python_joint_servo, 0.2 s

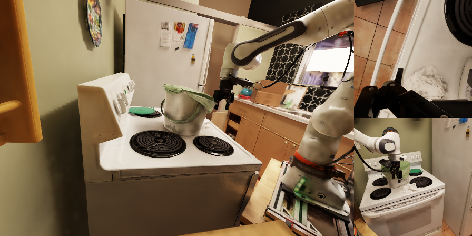R joints -1 -19 5 -139 8 118 13, 420 47 137, -8 8 -99, 26 96 5, 88. Camera 100 811 305, 61 -73 -30, -73 -67 13
arm.servo_j([-0.021, -0.335, 0.082, -2.423, 0.133, 2.052, 0.235])
arm.gripper.move(0.088)

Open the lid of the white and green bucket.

arm.servo_j([-0.006, -0.312, -0.037, -2.358, 0.341, 2.034, 0.017])
